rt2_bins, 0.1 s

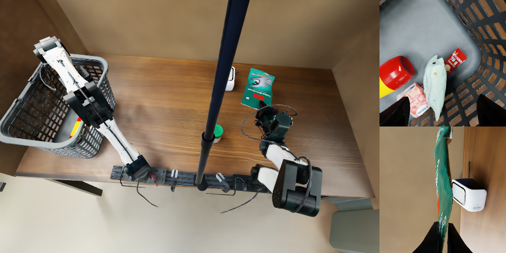R 331 -260 175, 98 10 -18, -18 4 -98, 10. L 319 547 206, 15 8 -99, 74 -67 6, 60. Camera -188 46 881, 47 2 -88, 8 -100 2

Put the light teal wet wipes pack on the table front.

0 128 128 128 128 128 128 255 128 127 126 127 130 126 107
